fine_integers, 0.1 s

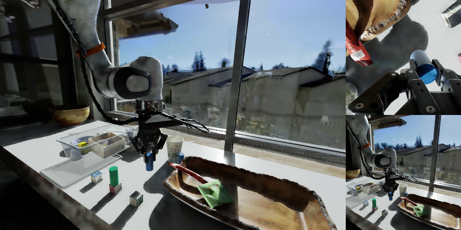R 484 -88 110, -1 0 -100, -86 51 1, 30. Camera 89 -414 389, 84 49 -22, 51 -86 2
48419,-8791,10986,15504,-27232,-68,2962

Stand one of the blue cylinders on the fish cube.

43442,-9631,12143,15660,-27180,13,7
